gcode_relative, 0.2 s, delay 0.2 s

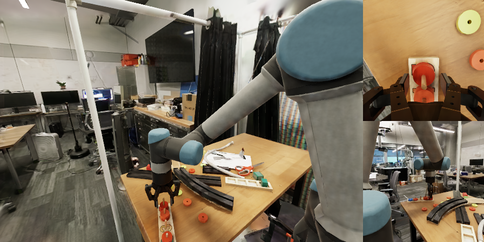R 449 280 49, -1 -1 -100, -51 -86 1, 47. Camera 29 543 512, 73 -64 -25, -67 -75 -3

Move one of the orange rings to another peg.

G91 G1 X-6.2 Y3.7 Z-9.6 A0.0 B0.0 C0.0 S47.6
